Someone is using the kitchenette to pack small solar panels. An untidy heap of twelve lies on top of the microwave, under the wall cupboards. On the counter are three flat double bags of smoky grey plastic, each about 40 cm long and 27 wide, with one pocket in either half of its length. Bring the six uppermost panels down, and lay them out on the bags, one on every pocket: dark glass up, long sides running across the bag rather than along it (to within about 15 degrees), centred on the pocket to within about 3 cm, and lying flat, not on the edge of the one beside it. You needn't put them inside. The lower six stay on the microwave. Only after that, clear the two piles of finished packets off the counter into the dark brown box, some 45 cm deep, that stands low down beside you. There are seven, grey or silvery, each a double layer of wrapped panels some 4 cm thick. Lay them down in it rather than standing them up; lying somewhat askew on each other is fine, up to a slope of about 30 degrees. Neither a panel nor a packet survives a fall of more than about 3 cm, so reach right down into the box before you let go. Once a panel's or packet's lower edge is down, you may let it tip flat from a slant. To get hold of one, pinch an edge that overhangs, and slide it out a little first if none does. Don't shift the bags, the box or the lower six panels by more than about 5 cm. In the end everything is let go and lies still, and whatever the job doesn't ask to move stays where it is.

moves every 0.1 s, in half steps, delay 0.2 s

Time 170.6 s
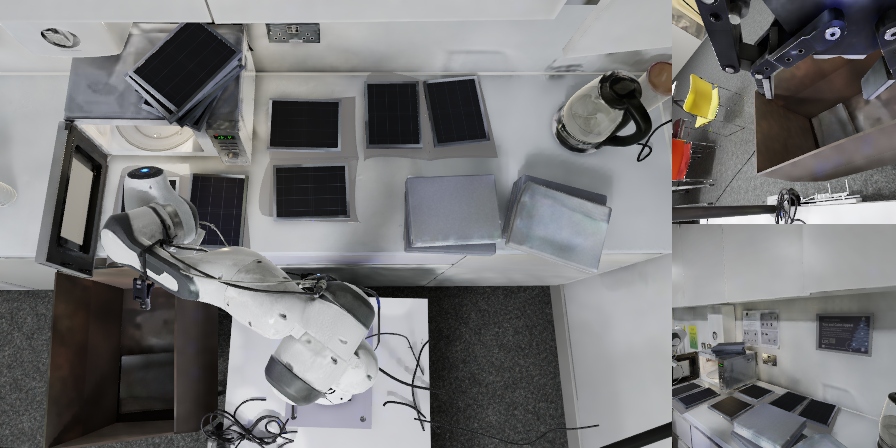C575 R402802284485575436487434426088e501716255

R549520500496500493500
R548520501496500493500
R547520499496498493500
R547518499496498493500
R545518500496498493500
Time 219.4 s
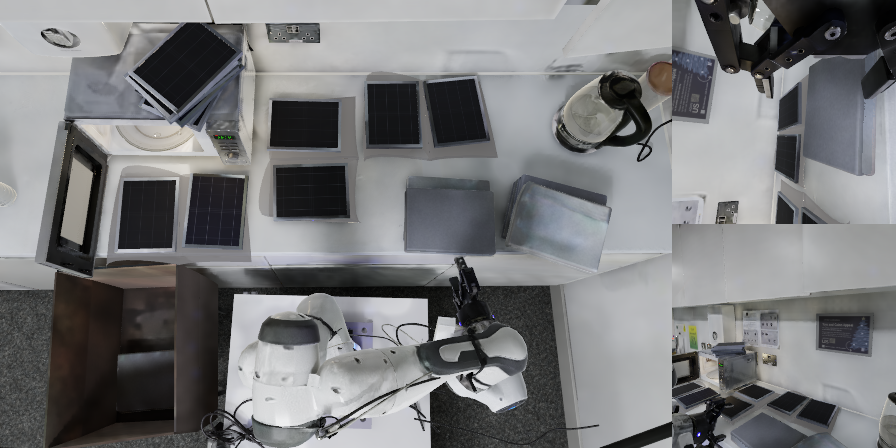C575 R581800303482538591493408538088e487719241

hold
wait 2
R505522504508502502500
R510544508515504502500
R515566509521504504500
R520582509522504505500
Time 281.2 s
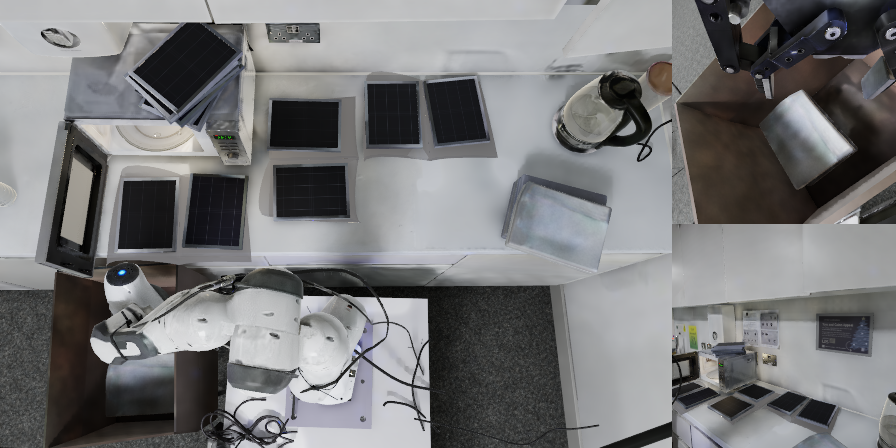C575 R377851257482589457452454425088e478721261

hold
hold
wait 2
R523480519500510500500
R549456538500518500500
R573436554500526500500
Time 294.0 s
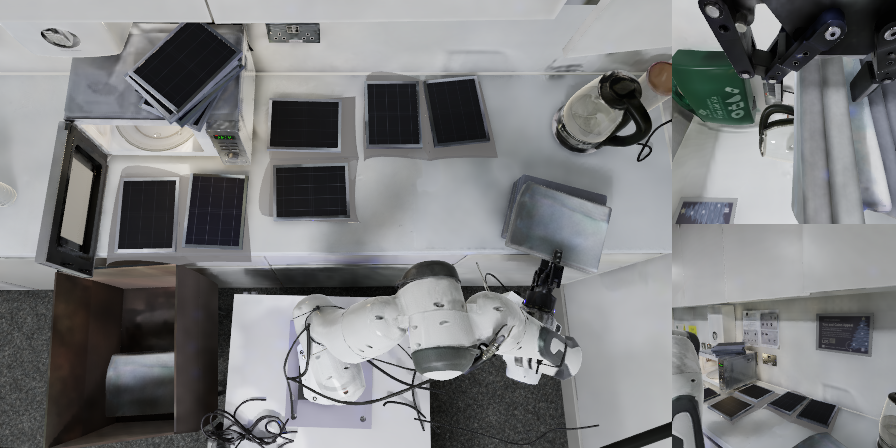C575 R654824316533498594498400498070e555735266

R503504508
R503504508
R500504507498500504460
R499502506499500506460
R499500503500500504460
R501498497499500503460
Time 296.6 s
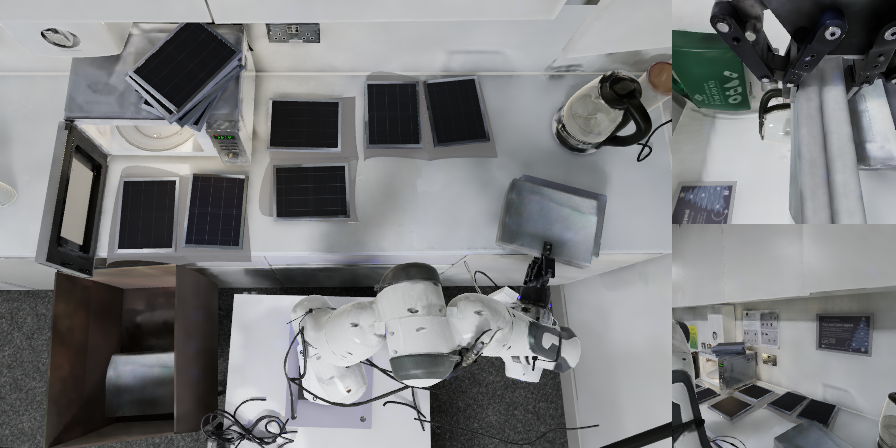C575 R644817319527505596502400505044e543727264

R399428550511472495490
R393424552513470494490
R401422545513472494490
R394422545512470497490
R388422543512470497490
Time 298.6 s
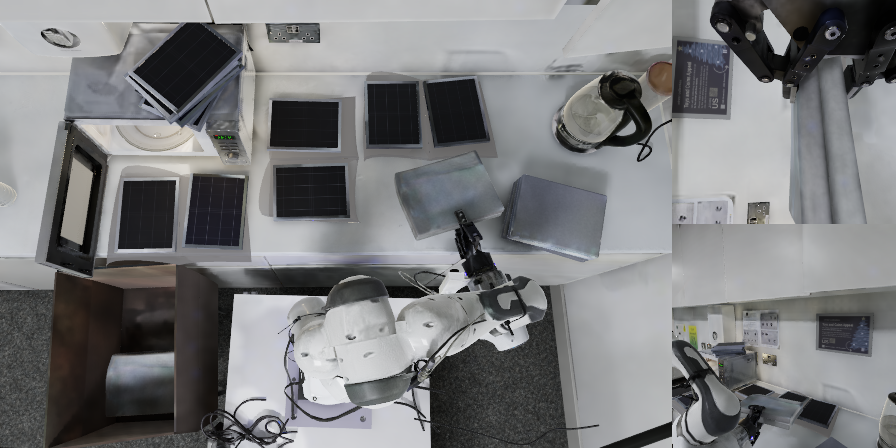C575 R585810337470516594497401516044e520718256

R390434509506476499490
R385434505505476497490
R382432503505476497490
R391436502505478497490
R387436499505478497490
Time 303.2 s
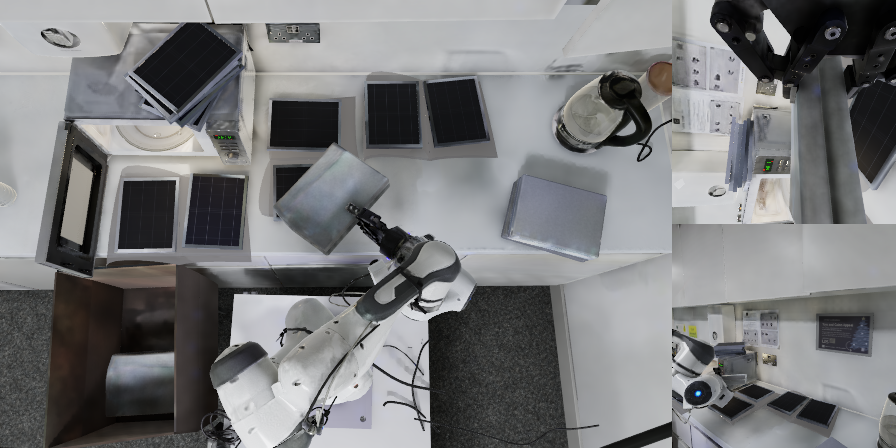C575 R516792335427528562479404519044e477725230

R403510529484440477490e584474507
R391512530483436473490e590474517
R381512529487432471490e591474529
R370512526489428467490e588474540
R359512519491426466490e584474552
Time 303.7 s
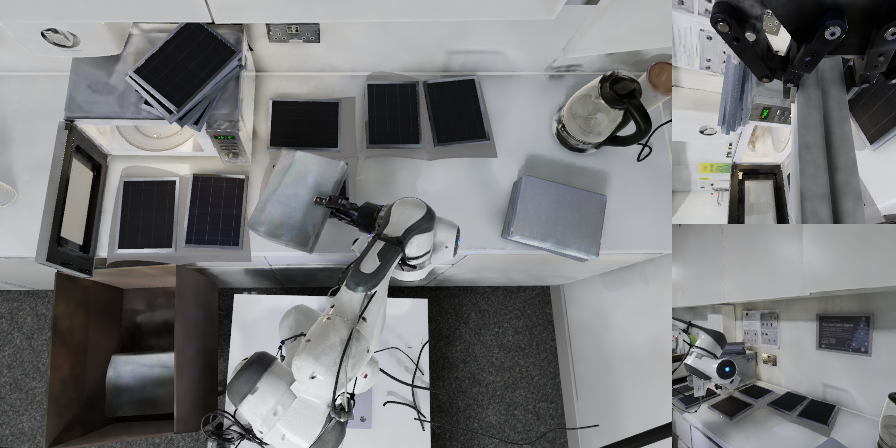C575 R496792339413539531464408515044e488722229

R348512512495422465490e577476563
R337512502499420463490e566478572
R328512491504418465490e555480581
R320512479508418464490e539484586
R315510466512416467490e525486590
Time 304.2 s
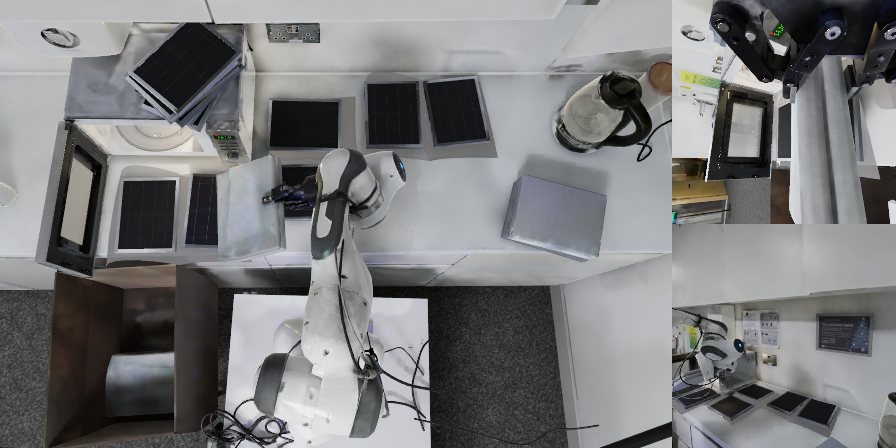C575 R465794338416554487446416496044e501718236

R311510450518416468490e509490591
R309508435522416470490e494492589
R309508418524418474490e479496584
R312506402526420477490e465498576
R319506389528422480490e455502568
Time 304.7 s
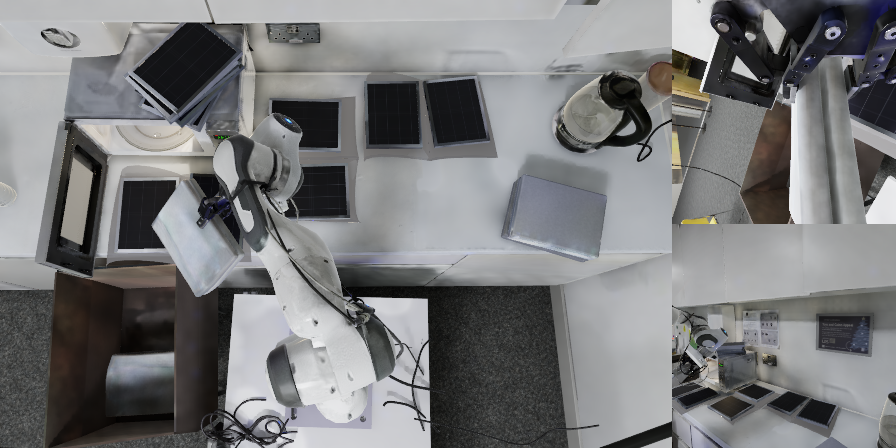C575 R428795324443567452445426462044e505716248

R329506375529424487490e446504557
R340504366531428490490e441506546
R353502361531432493490e437508534
R368500358530436496490e438508524
R382500359528442499490e438510517
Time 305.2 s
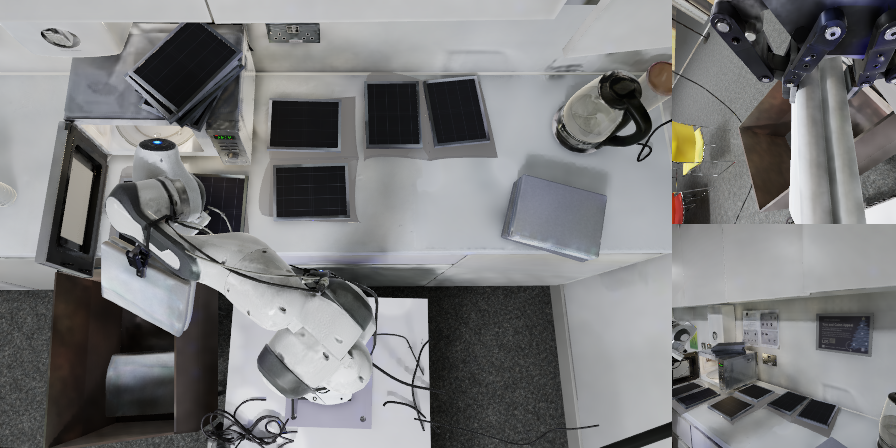C575 R396796296477577440465436431044e498716258

R396498367525446503490e442510510
R411498379525452506490e447510505
R423498395523458507490e453510501
R436496415521466508490e461508498
R448496438520472509490e468508498
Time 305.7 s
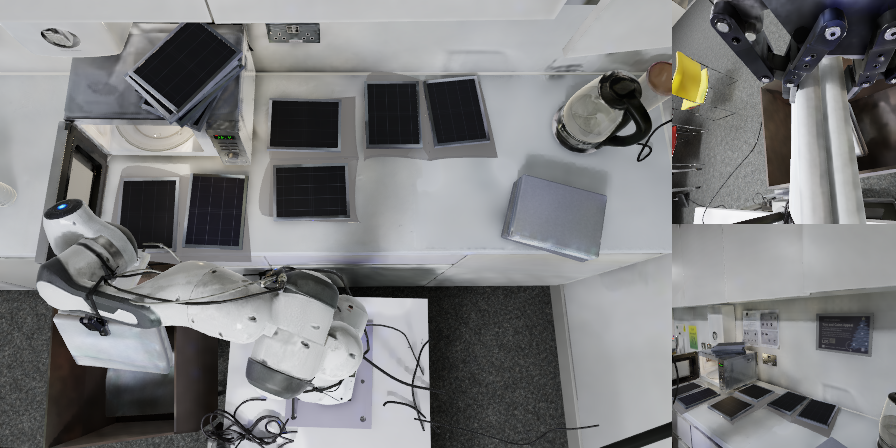C575 R379797265499582443491443418044e489718259

R457496465517480508490e476506499
R465496489514488508490e484504501
R470494504514492508490
R473494510514494508490
R476494510514494508490
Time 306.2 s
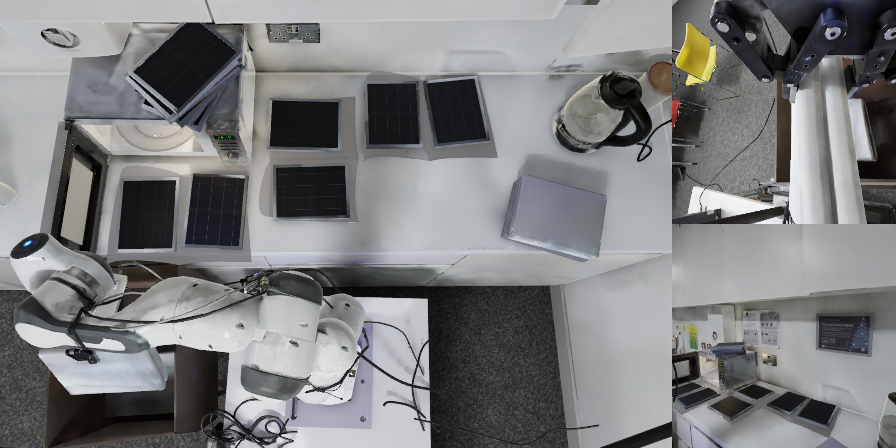C575 R374797253505584446502446416044e485719259

R476494508513496506490
R476494508511496507490
R479494504510496505490
R484496501508498505490
R492500498
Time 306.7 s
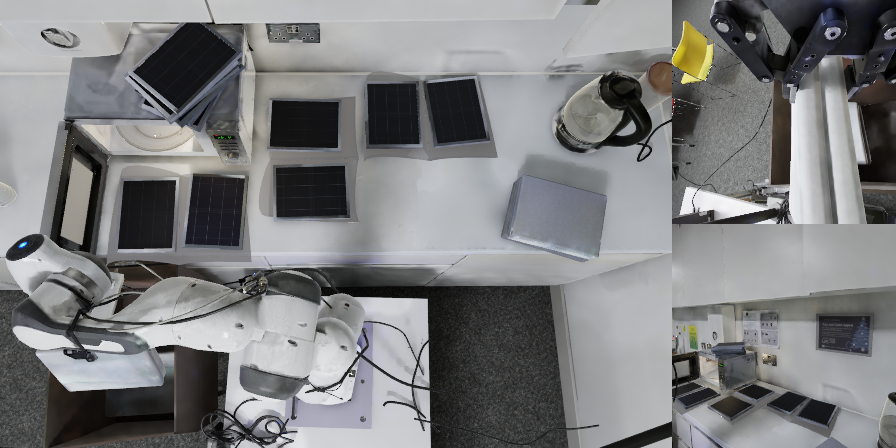C575 R373796254505586449504449414044e484719259

hold
hold
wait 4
R487512480
R473524456
R468528444
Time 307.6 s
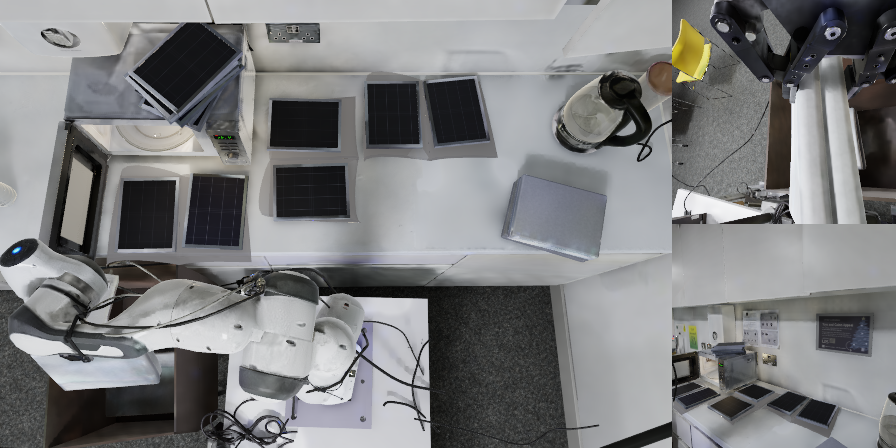C575 R371796254504587451505451413044e483719259

R462534432
R458536427
R459530438500500500490
R459536441
R459544441
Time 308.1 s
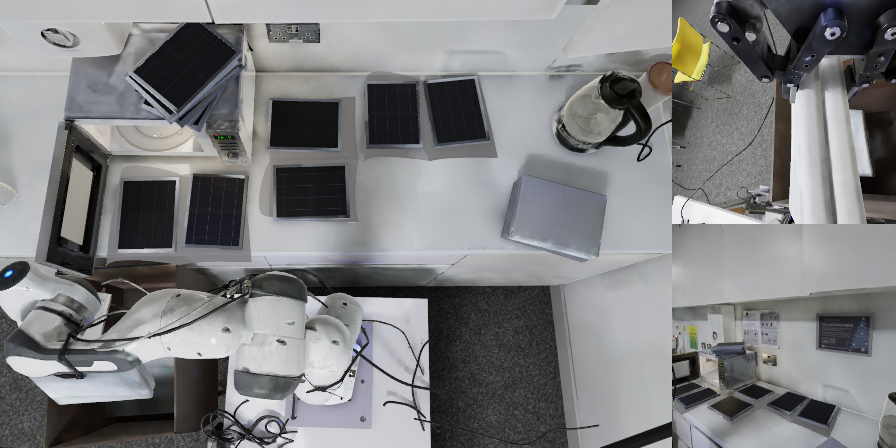C575 R365802243503588452505452412044e479720258

R466540453
R475558466
R486572481
R492570491
R500580496
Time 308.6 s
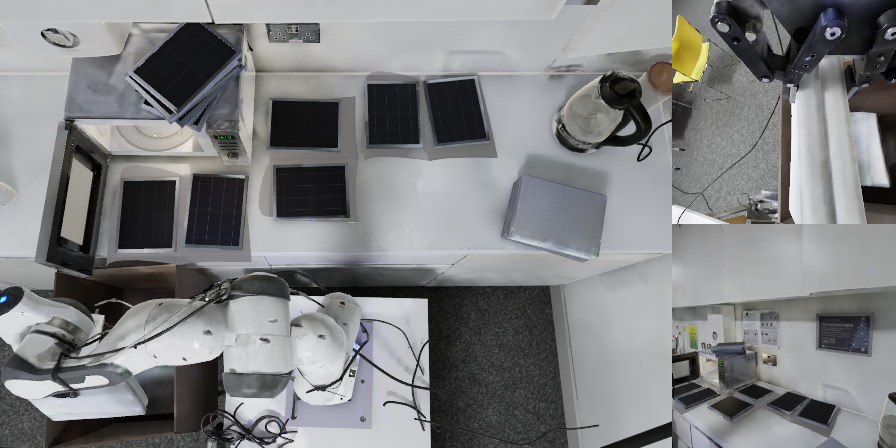C575 R359811234503588452505452412044e473722259

R506588494
R509594492
R511576491
R513576490
R513578490501494502490
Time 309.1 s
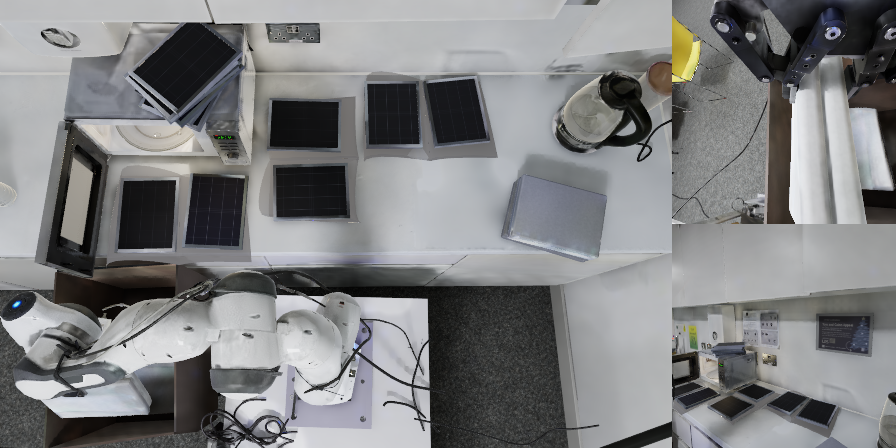C575 R357826233503588452502452412044e467725260

R513588490499494503490
R514572489499494503490
R514576489499494503490
R514580489499494503490
R513588487499494503490
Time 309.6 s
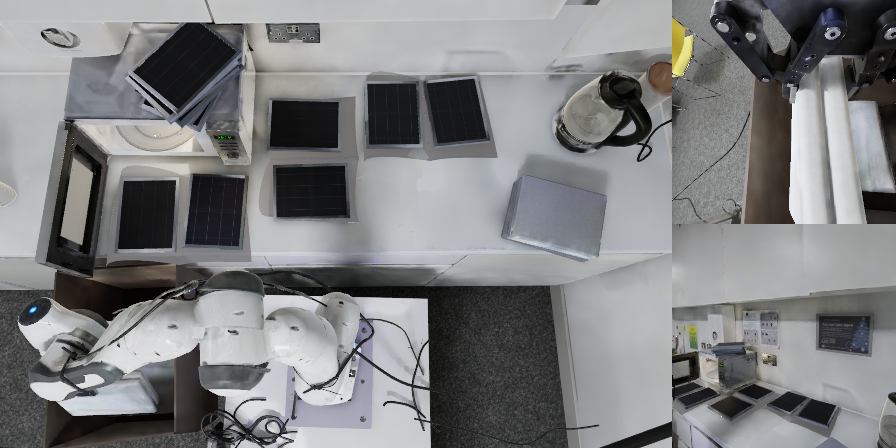C575 R357841233503588453502453412044e461729261

R514572489498494504490
R515574486497494502490
R515578486497494502490
R514586484497496502490
R514570484497496502490
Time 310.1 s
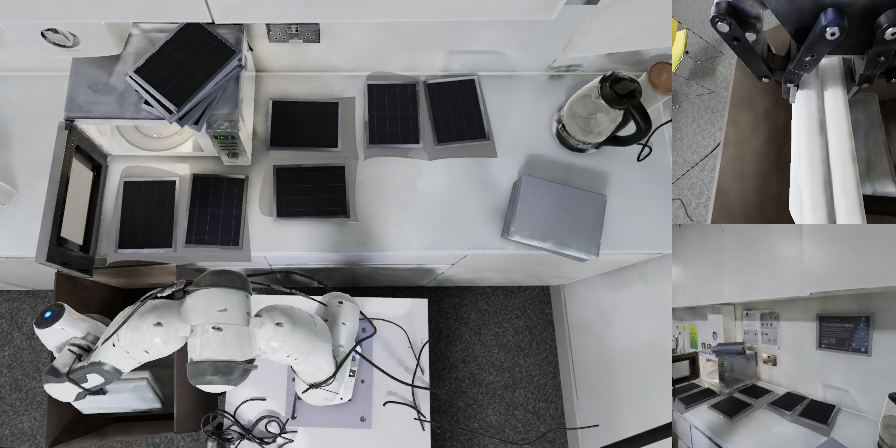C575 R357856232503589454503454411044e455734262

R517574478497496502490
R516576473497494502490
R516582469495494503490
R515566472495494503490
R514560477497494502490
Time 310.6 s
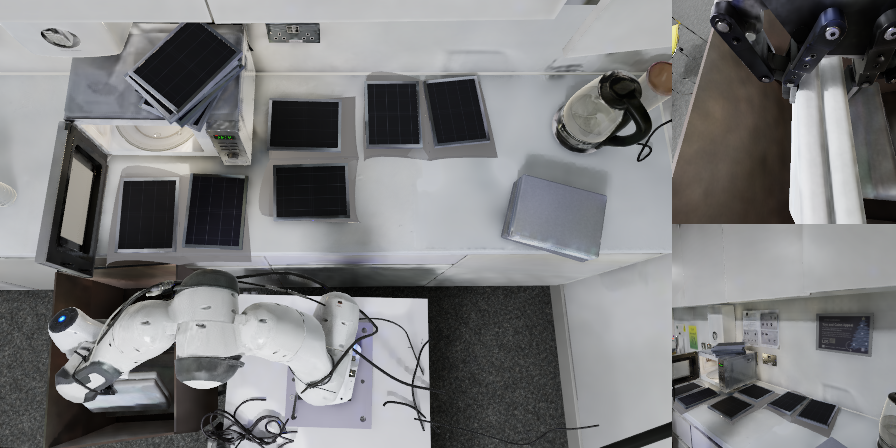C575 R357871231503589454502454411044e448740264

R511554484497496502490
R506546487497496502490
R504542488495494503490
R505530490495494503490
R507520489495494503490
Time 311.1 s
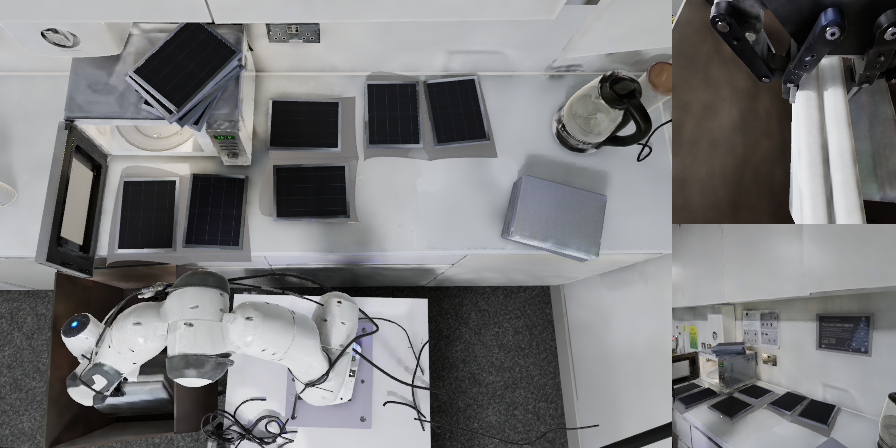C575 R358883229503589454502454411044e443746264

R507508489497494502520
R507506489497496502520
R507506489497496502520
R514510489497496502512
R519528505497494499513
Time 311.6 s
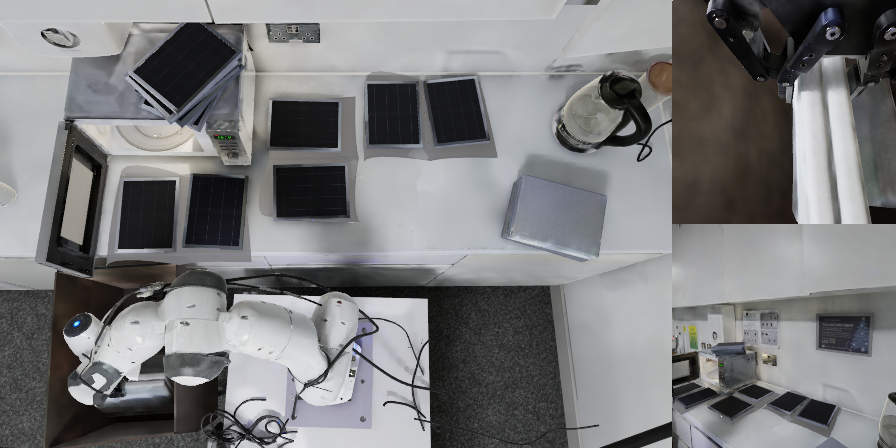C575 R357885229503589454503454411056e441748265

R523544521497494499510
R521562534497494499519
R522574543497494499513
R522586543497494499512
R520590540497492499505
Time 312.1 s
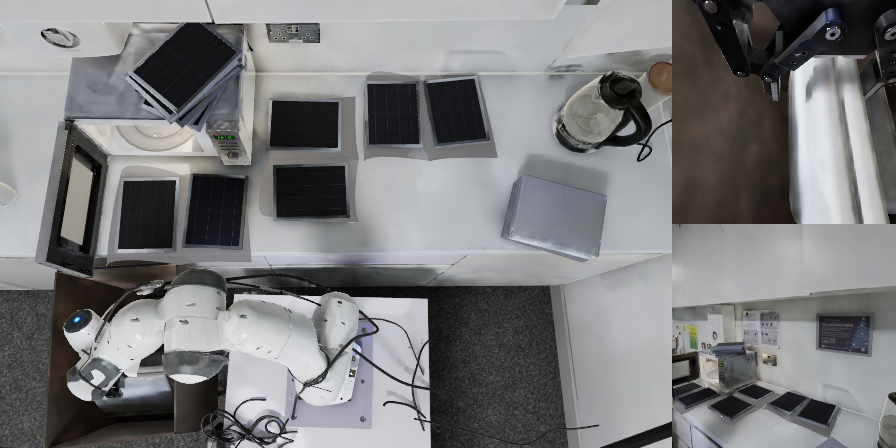C575 R356887232502589454503454411080e440749266

R520594528497492499500
R520598521497492499500
R521600504497492499500
R521604489497492499500
R524582466496492498500
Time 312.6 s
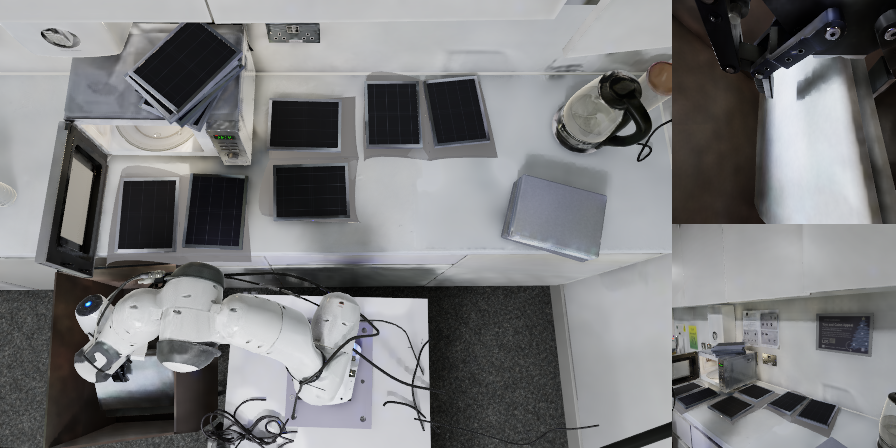C575 R355900242501589454502454411088e436757270

R525558454496490498500
R523536453497490499500
R522520456497490499500
R523508476497492499500
R523504495497492499500
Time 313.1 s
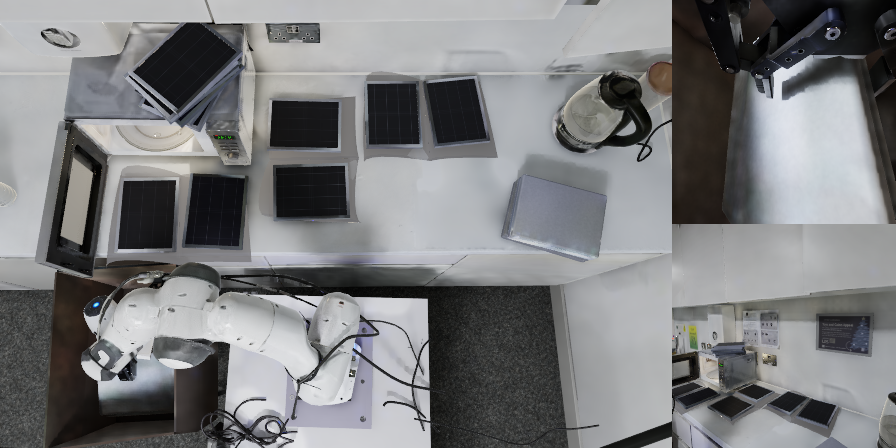C575 R355910242501588453502453412088e432765271

R526494508497492499500
R526484515497492499500
R527460514497492499500
R531438509498492497500
R538410493497496495500
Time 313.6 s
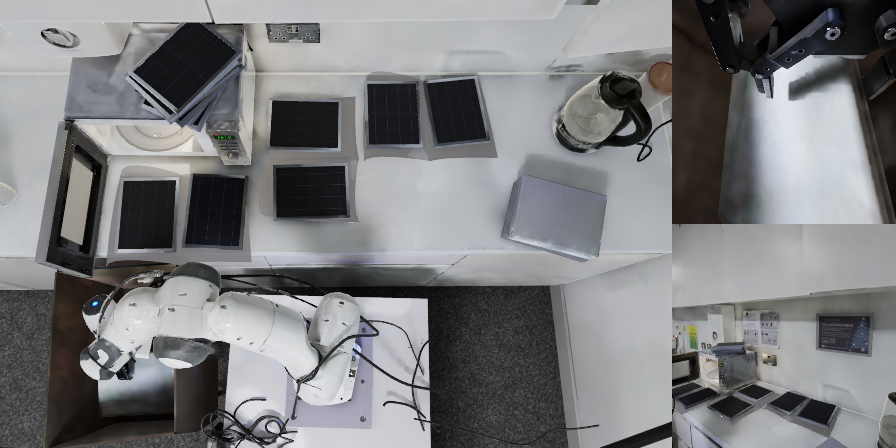C575 R354908243500589454502454411088e433764271

R549394481499500494500
R564384482497506492500
R576380482497510492500
R587382493497514492500
R596384504499516491500
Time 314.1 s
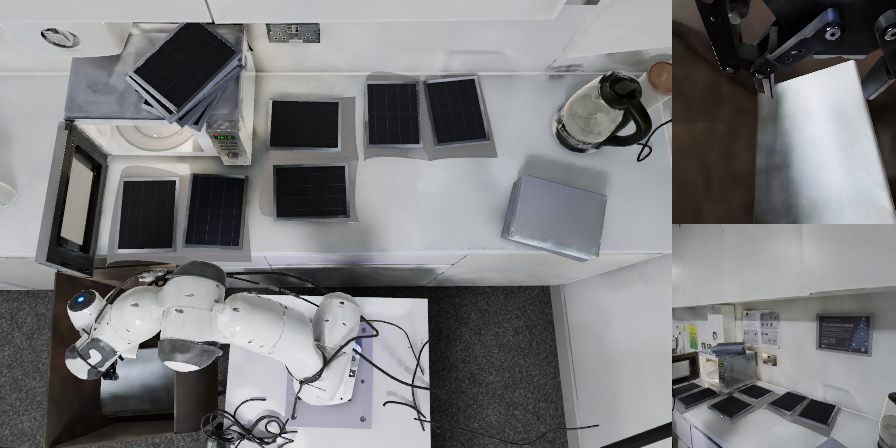C575 R350890243497588453501453412088e439753270

R608390518497516492500
R614396528496516490500
R623406539496516490500
R627412546497518492500
R633422552496518493500
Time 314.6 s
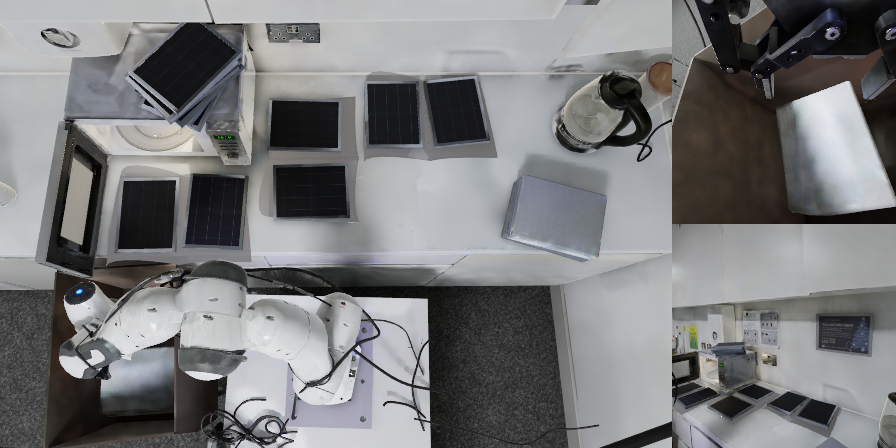C575 R356866246492587452491452413088e453736267

R637430554496518493500
R616458536497512492500
R593484518499504494500
R570506499499500494500
R556520491499498494500
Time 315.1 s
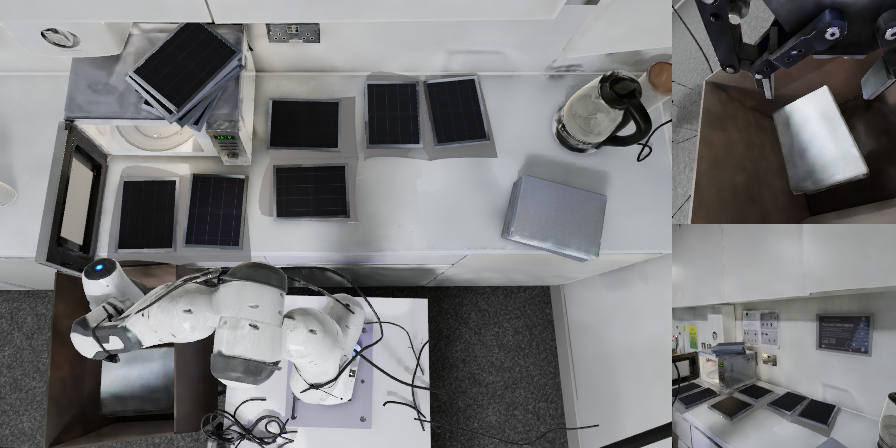C575 R369849256486587452481450415088e470724264

R549524491497498495500
R544524492497498495500
R536516494
R525508499
R513500502
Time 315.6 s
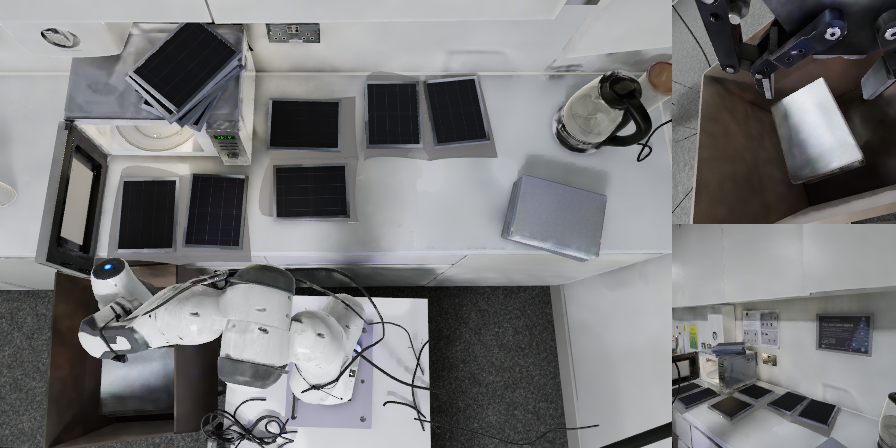C575 R374851255488587452479450416088e474723263

R504496502
R499496503
hold
hold
hold
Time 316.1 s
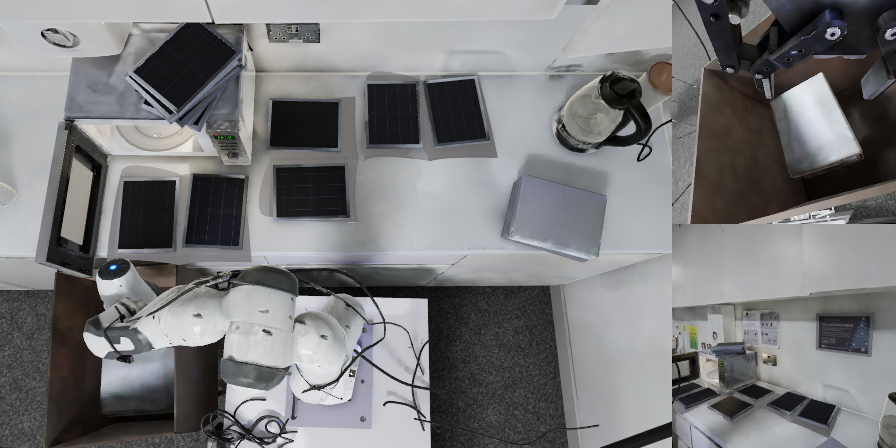C575 R377851255488587452480450416088e476722262

hold
R524482523499506498500
R548462543497510499500
R566450558498514501500
R576444561498514501500
R571450550501512502500
R571456546501512502500
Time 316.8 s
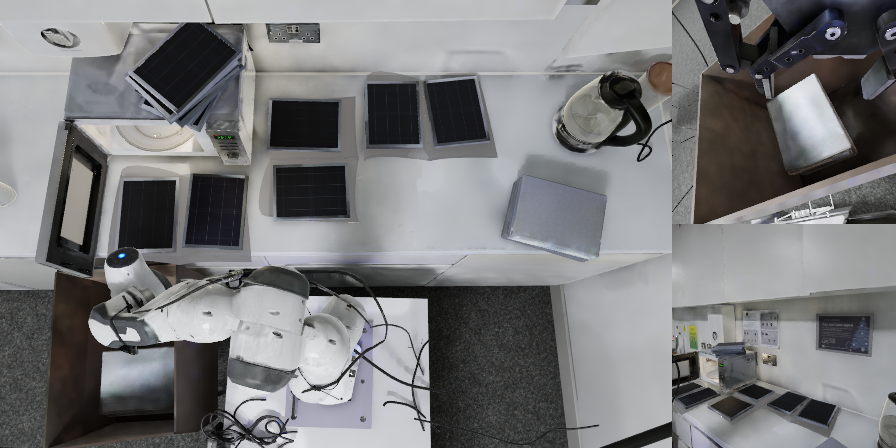C575 R382847262487586450476449418088e480720261

R571462546501512502500
R566468542500510500500
R569470547498510501500
R571472550500510500500
R565476549501510502500
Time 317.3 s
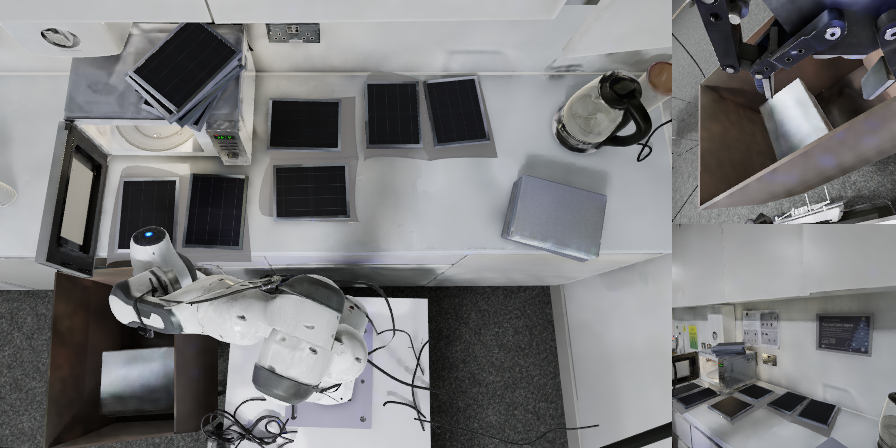C575 R394839271482585450470447420088e493717257

R570476553503510501500
R574476555502510499500
R570478553503508498500
R574480555503508498500
R575482557503506498500
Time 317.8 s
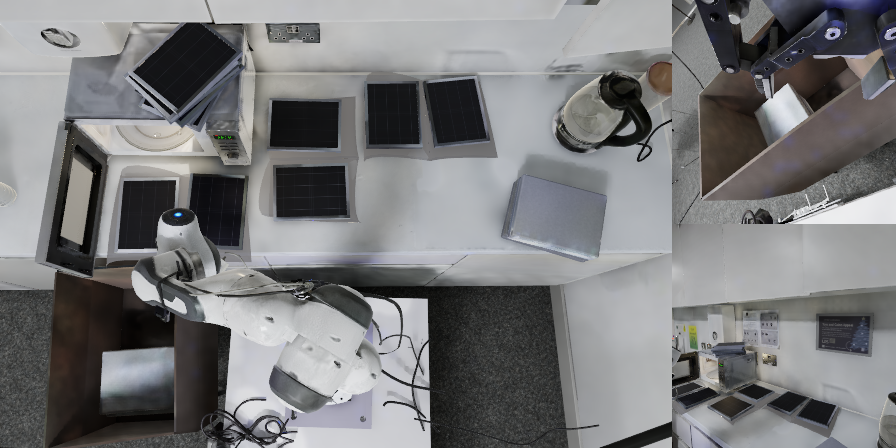C575 R406834281477583450465445424088e502716253

R572484552503506498500
R575484557503506498500
R576486559502508496500
R572488556502506496500
R573488558502506496500
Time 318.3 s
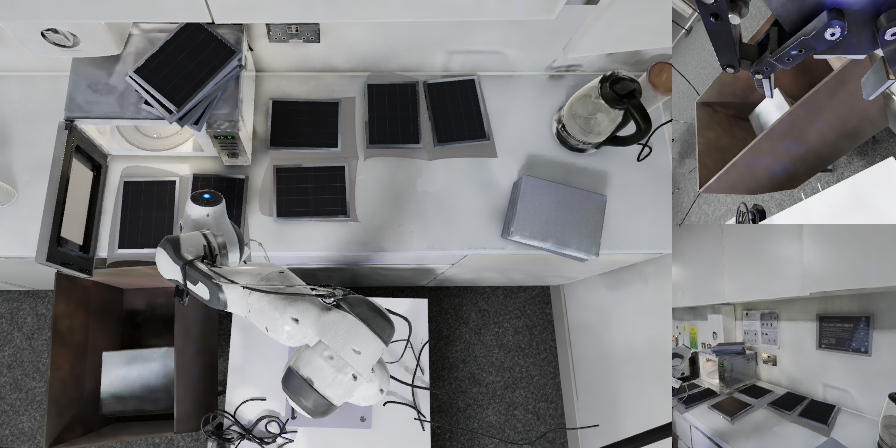C575 R418831290473583450462444427088e509716250

R577490560504508495500
R571492557504506495500
R573492558502506496500
R577492560502506496500
R572492556502506496500
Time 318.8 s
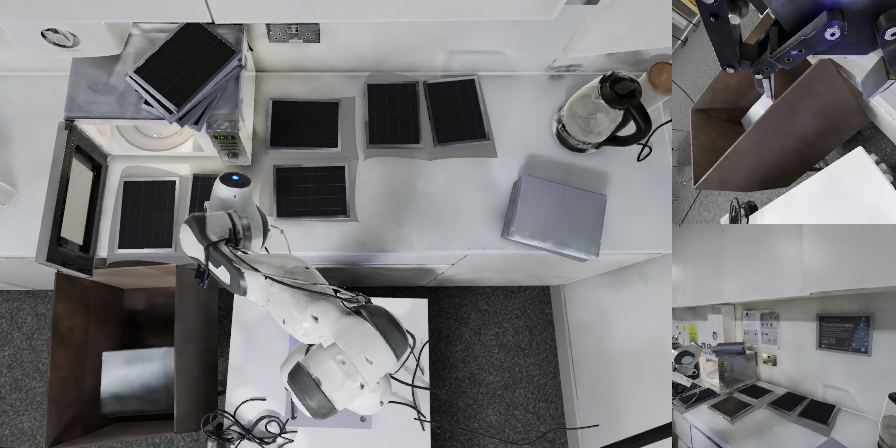C575 R430828300470582451458443430088e513717248

R574492563502506496500
R576490566504506495500
R569490563503506493500
R573488568501506494500
R575490571501506494500
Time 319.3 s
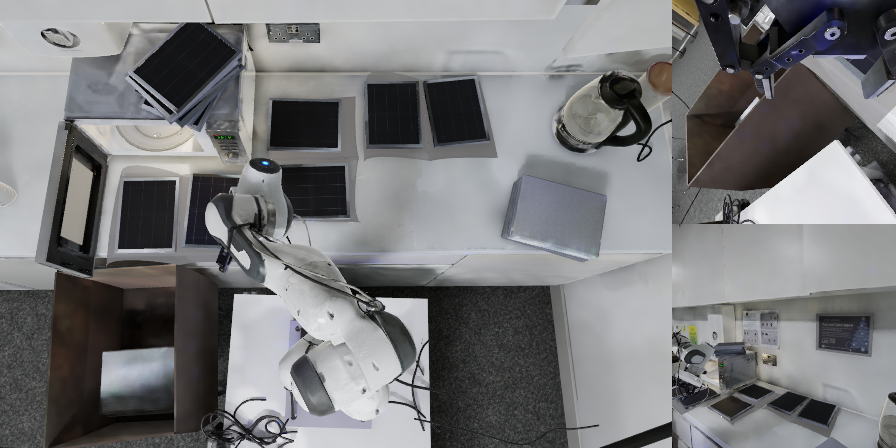C575 R443827309467581452455442432088e515717247

R571492569501506494500
R575496571500506493500
R575500571500504493500
R572502571499504491500
R555504558499502491500
